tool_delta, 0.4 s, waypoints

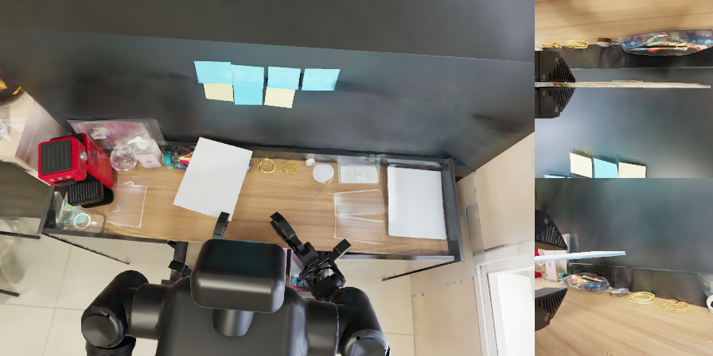R 42 1106 267, -59 14 80, 4 99 -14, 45. L -114 1105 274, 28 0 96, -1 -100 0, 4. Camera 1214, 1 94 34, 100 -2 0

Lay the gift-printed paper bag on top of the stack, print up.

R431491589515484493501 L500500500500500500496
